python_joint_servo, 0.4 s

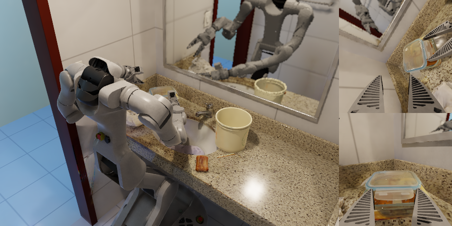R joints -57 0 -44 -57 15 -2 16, 643 254 68, 58 78 -24, 80 -60 -1, 107. L joints 94 30 1 -144 73 61 -70, 544 377 221, 82 22 -53, -34 -55 -76, 72. Camera -623 -839 1087, 63 53 -56, 64 -77 0
right.servo_j([-0.996, 0.003, -0.768, -0.997, 0.265, -0.030, 0.281])
right.gripper.move(0.107)
left.servo_j([1.641, 0.521, 0.021, -2.518, 1.275, 1.060, -1.213])
left.gripper.move(0.072)

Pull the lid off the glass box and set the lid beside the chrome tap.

right.servo_j([-0.998, 0.002, -0.772, -1.008, 0.260, -0.035, 0.276])
right.gripper.move(0.095)
left.servo_j([1.641, 0.525, 0.022, -2.518, 1.271, 1.064, -1.212])
